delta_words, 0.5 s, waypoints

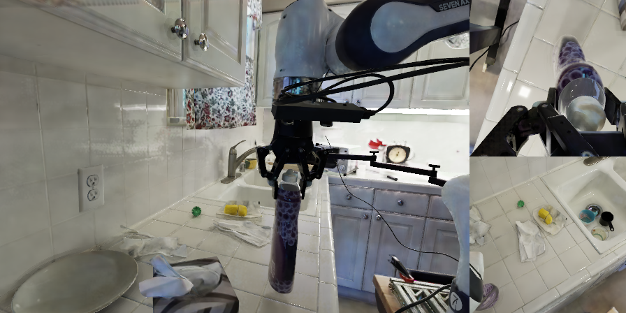R 110 144 461, 0 100 0, -100 0 -6, 46. Camera 575, 1 16 99, 100 -3 0

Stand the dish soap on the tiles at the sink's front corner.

R right 58 up 36 away 129 cw 5 close 39
